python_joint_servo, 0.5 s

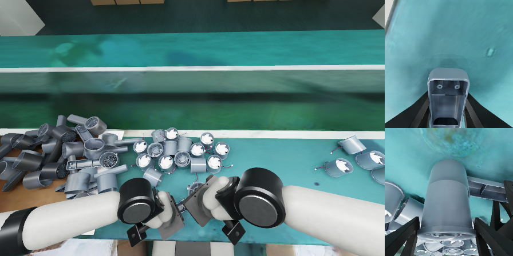R joints -57 48 -81 -122 -89 -46 -38, 305 -34 105, 21 20 -96, -68 73 1, 60. L joints -41 42 -77 -116 -106 -65 -34, 258 58 22, 5 -6 -100, 84 54 1, 32. Camera 259 -25 581, 50 4 -87, 2 -100 -3
right.servo_j([-0.991, 0.844, -1.422, -2.136, -1.548, -0.800, -0.670])
right.gripper.move(0.060)
left.servo_j([-0.722, 0.730, -1.350, -2.029, -1.843, -1.142, -0.596])
left.gripper.move(0.032)

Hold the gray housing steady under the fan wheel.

right.servo_j([-0.935, 0.910, -1.454, -2.182, -1.719, -0.672, -0.594])
right.gripper.move(0.045)
left.gripper.move(0.020)
